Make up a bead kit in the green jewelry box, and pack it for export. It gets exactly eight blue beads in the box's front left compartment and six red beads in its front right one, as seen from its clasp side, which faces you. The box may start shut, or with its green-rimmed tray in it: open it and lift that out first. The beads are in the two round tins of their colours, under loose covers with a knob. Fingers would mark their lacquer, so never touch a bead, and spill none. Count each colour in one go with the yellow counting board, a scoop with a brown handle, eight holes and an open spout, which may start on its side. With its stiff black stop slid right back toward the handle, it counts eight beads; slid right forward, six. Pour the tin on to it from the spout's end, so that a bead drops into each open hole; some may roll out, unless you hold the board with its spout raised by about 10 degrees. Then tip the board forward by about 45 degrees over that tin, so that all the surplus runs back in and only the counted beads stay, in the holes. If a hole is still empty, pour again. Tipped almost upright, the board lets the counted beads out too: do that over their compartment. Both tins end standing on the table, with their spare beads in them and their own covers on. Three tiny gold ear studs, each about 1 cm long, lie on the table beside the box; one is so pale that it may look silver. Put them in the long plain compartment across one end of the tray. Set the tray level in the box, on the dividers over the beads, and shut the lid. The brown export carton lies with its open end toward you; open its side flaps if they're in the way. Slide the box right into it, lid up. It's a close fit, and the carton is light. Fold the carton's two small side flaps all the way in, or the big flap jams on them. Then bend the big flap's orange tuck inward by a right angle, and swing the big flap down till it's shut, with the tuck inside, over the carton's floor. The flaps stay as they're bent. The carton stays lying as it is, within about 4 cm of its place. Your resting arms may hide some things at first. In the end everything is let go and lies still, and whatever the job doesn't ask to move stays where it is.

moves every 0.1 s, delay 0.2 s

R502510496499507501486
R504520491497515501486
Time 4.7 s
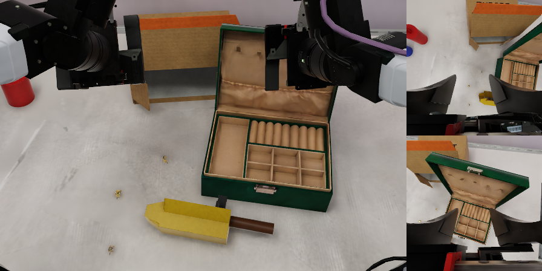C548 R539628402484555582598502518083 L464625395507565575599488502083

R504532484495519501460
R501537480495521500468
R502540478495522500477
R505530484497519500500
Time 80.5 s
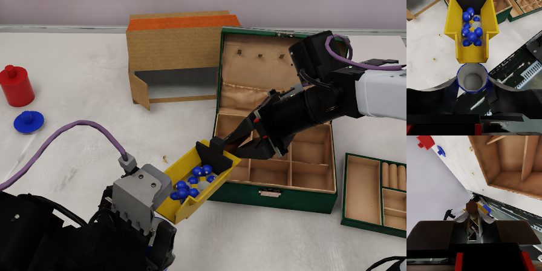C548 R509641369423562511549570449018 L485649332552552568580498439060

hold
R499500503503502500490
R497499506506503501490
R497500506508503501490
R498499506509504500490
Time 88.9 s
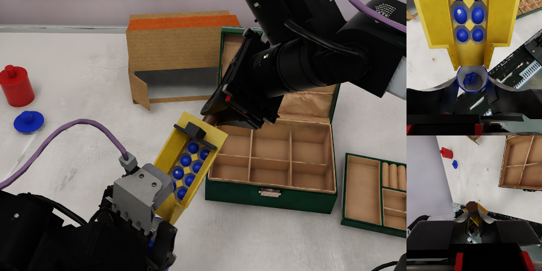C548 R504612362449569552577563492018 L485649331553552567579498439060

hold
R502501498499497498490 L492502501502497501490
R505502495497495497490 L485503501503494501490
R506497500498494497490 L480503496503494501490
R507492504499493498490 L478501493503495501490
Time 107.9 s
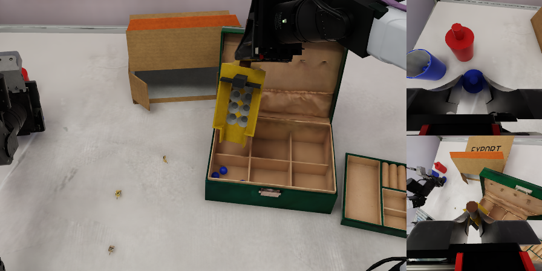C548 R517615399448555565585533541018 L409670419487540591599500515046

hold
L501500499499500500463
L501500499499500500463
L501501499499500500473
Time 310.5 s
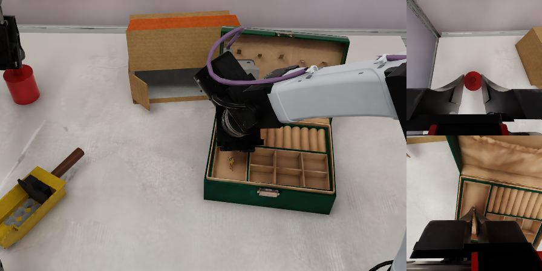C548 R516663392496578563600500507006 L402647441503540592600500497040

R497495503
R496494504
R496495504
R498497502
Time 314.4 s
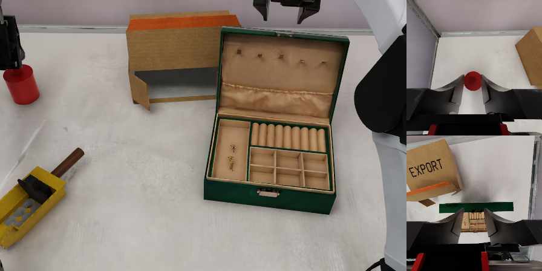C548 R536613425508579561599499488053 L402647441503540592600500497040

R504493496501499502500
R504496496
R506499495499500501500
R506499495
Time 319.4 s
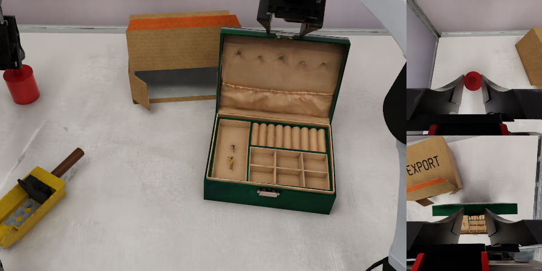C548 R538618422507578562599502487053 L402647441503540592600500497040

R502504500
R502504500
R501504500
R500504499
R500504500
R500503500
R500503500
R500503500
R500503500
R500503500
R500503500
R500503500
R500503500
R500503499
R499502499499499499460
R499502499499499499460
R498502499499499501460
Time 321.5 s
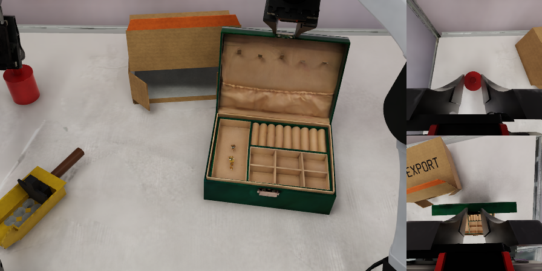C548 R538619422508577563599501486034 L402647441503540592600500497040

R499502499
hold
R500502499
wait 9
R501501496499500500514
R502500493498500499508
R502500491497501499507
R503498491499502499500
R502496493500502500500
R502498492499501500500
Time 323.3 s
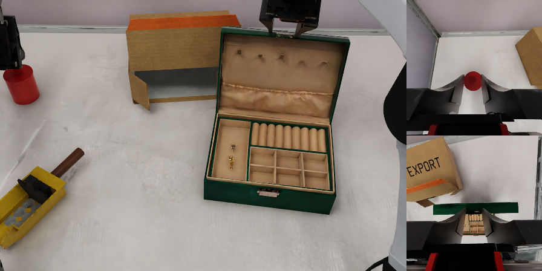C548 R537619422507577563599502487041 L402647441503540592600500497040

R502500491499500499500
R502500492
R502500492
R502500493
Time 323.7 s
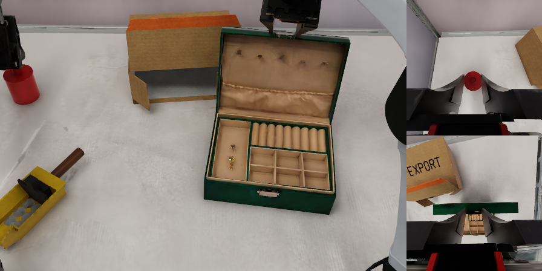C548 R537618422506577564599502487041 L402647441503540592600500497040

R502501494
R502501494
R502501494
R502501494
R502501494
R502501494
R502501494
R502501494
R502501494
R502500494
R502501494498501499460
R502500494498501499460
R500500495498501500467
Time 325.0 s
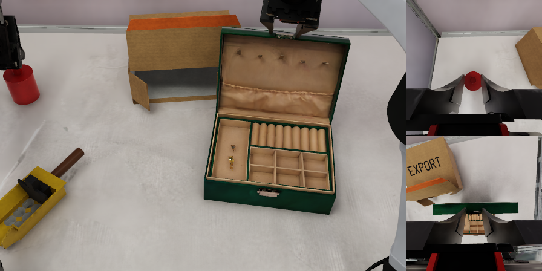C548 R538618421508577563599501487033 L402647441503540592600500497040

R500500495498501500467
R500500495498501500467
R500500495
R500500495
R500500495
R500500495
R500500495
R500500495
R500500495
R500500495
R500500495
R500500495
R500500495
R500500495
R500500495
R502500491496501499514
R504499487493500498510
R504495488493500498509
R507493494495501497500
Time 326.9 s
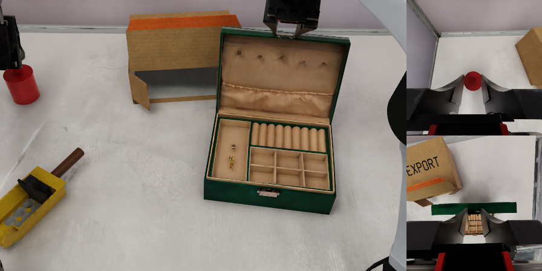C548 R537618421507577563599501488038 L402647441503540592600500497040

R505492506501502499500
R504490514506503500500
R502488520510503501500
R500487523513503502500
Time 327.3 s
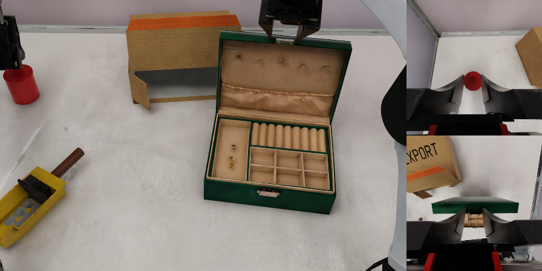C548 R536617416505582557599501489043 L402647441503540592600500497040

R500490523513503502500
R501494521512503502500
R500494519511502502500
R500496515508502501500
R501498512506501501500
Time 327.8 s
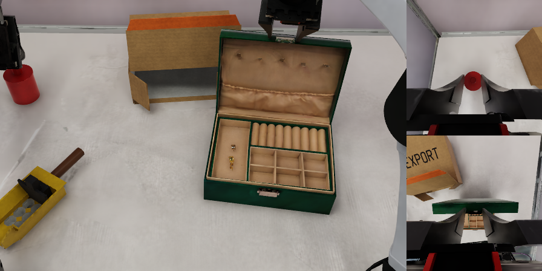C548 R536618418506580560599501488043 L402647441503540592600500497040

R502500509504501500500
R503502507502501500500
R503502506
R502502506
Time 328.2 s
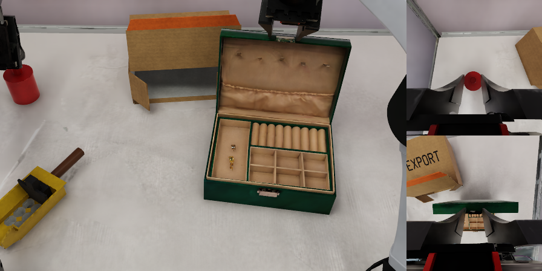C548 R537618418506579561599502488043 L402647441503540592600500497040

R503502506
R503502507
R503502506
R503502506
R503502507
R503502506
R503502507
R503502507
R503502506
R503502506
R503502506
R503502507
R503502507502501499460
R503502506502501499460
R500503507502500500467
R501502507502500500467
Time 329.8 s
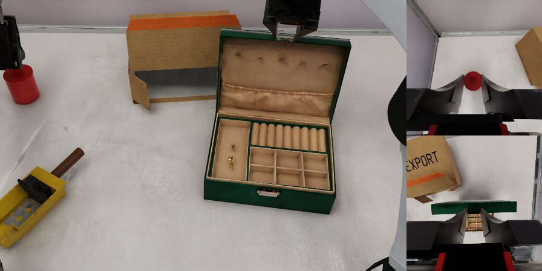C548 R537618418507579561599501487034 L402647441503540592600500497040

R500502507502500500467
R500502507
R499502507
R499502507
R499502506
R500502507
R500502507
R500502507
R499502506
R500502507
R500502507
R500502507
R499502507
R499502506
R499498508506502501490
R498494509509504501490
R498494503510505501490
R498494496510505501490
R497494488510505501490
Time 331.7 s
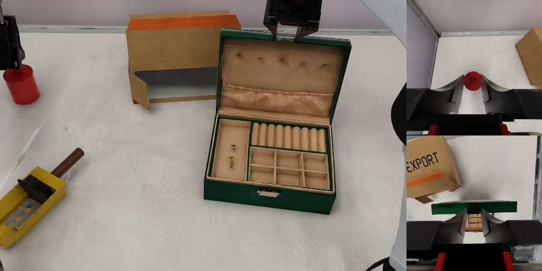C548 R537618418507578563599501487034 L402647441503540592600500497040

R497495482509506501490
R496496478507505502490
R496497475506505503490
R495500474505505503490
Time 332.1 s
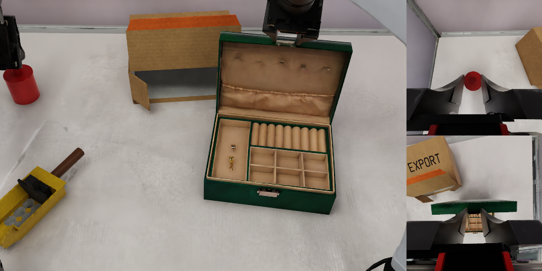C548 R537617413509573568599501486034 L402647441503540592600500497040

R495501473505505503490
R495503474505505503490
R495505476505505503490
R496507477505505504490
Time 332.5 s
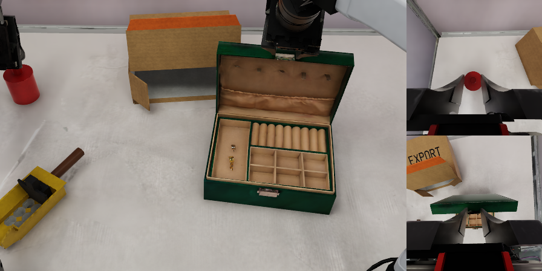C548 R536617404509571570599501486034 L402647441503540592600500497040

R495508478505505504490
R495510480506505504490
R495511482506505504490
R494512483507505505490
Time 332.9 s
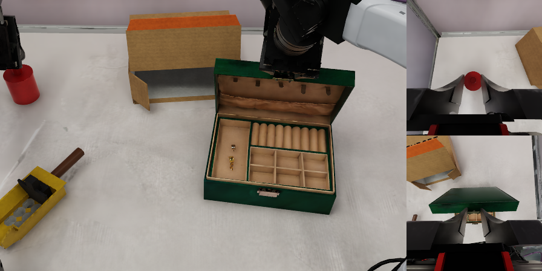C548 R534620393509570571599501487034 L402647441503540592600500497040

R494513485507505505490
R494513488508505505490
R494512491508505505490
R495511495509505505490
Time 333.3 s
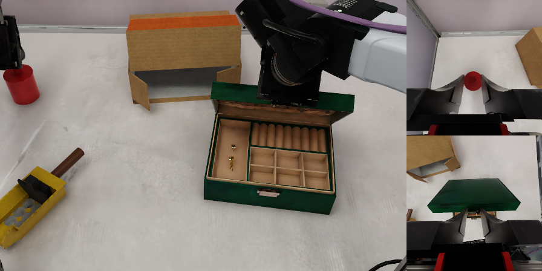C548 R533626382509569572599501487034 L402647441503540592600500497040

R496509498510506505490
R495509499510506505490
R494509500510506506490
R494511500510505507490
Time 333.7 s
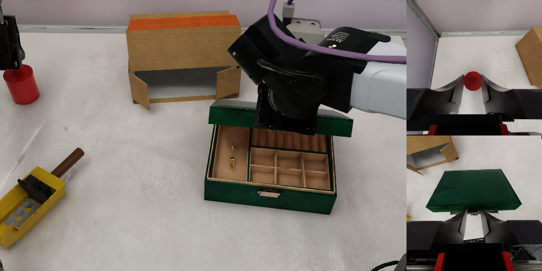C548 R532632376509568573599500488034 L402647441503540592600500497040

R493512501510505507490
R493513501510505507490
R492514502509505507490
R492514504509505506490
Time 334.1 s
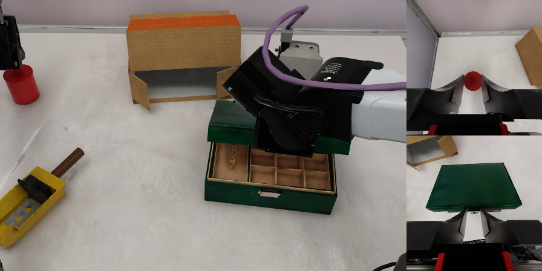C548 R532637372509566575599501488034 L402647441503540592600500497040

R491512506510505506490
R491510508512505506490
R491511508512504506490
R491509509512504506490
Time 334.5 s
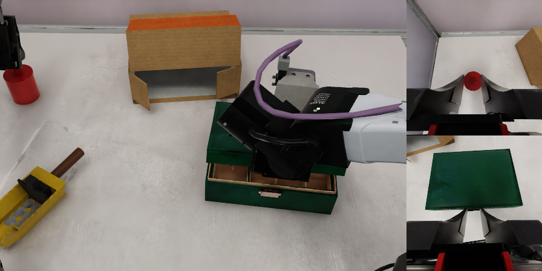C548 R531647367509567574599500487034 L402647441503540592600500497040

R491506510512504505490
R491500512511504505490
R492499512510503505490
R492498511509503505490
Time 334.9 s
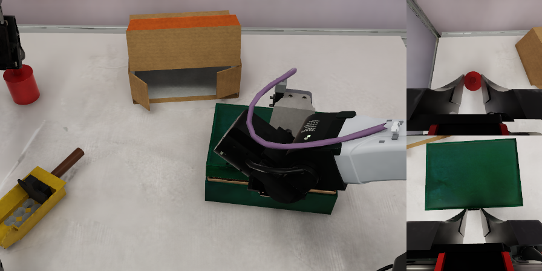C548 R531653365509565576599500487034 L402647441503540592600500497040

R492497511509503505490
R493495512509503505490
R494494511508502504490
R495494510507502504490
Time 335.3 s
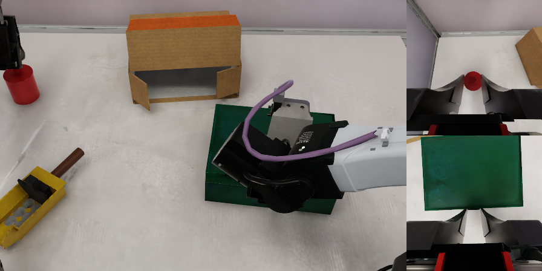C548 R531657365510564576599500487034 L402647441503540592600500497040

R495493510507501504490
R497494508506501502490
R499494507504500501490
R498494506504500501490
R499494507504500501490
R498494506504500501490
R498494506504500501490
R498494506504500501490
R498494506504500501490
R498494506504500501521
R498494506504500501521
R498494506504500501520
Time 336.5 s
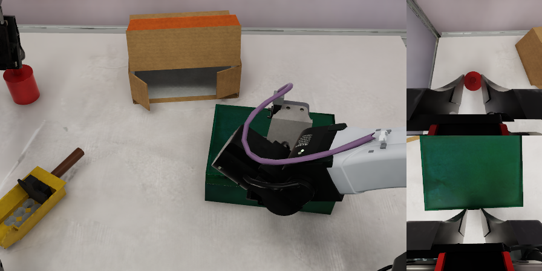C548 R531657365510564576599500487034 L402647441503540592600500497040

R493490508505501504500
R490488509506501505500
R491488509505502505500
R491488509505502505500
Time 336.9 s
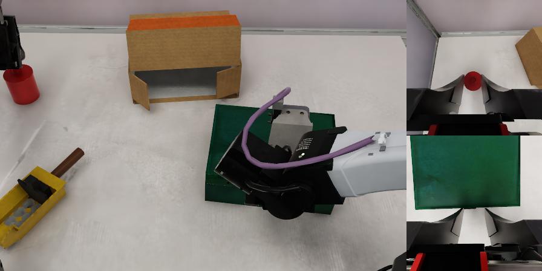C548 R533659364511565575599495489054 L402647441503540592600500497040

R491489507504501505500
R491490506503501505500
R491491506503501505500
R491491506503501505500
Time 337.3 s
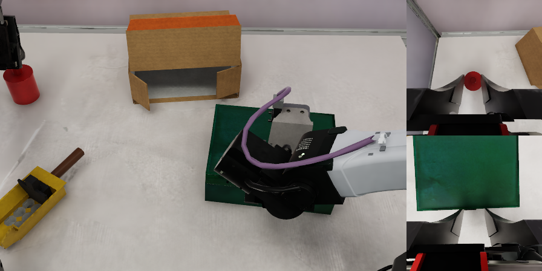C548 R533658364512563577599496488054 L402647441503540592600500497040

R492492506503501505500
R493494505503501504500
R495496503502501504500
R496497503502501503500
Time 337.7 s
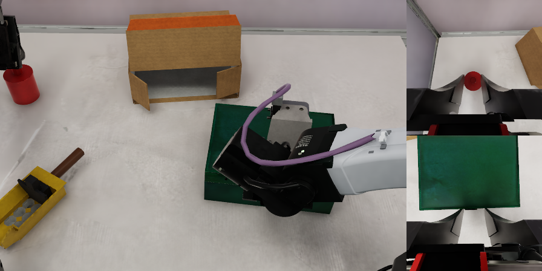C548 R532657365511563577599497488054 L402647441503540592600500497040

R496498503502501503500
R497498502
R498499502
hold
